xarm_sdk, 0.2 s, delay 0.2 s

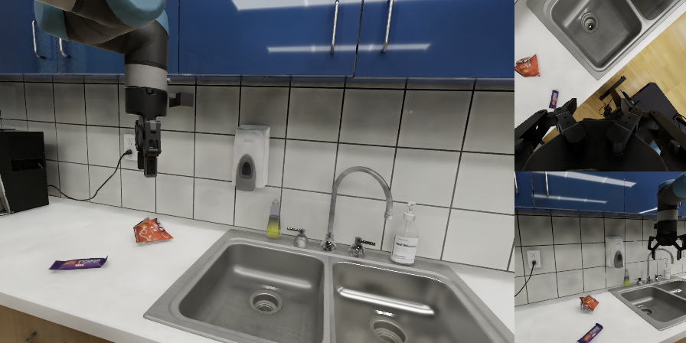R 333 -1 341, -1 0 -100, -68 -74 1, 85. Camera -92 -344 435, 95 25 -16, 26 -96 6
arm.set_servo_cartesian([333.0, -1.4, 340.9, 179.6, 0.7, -42.6])
arm.set_gripper_position(850)

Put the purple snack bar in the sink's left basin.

arm.set_servo_cartesian([397.9, 49.0, 293.1, 179.6, 0.6, -47.2])
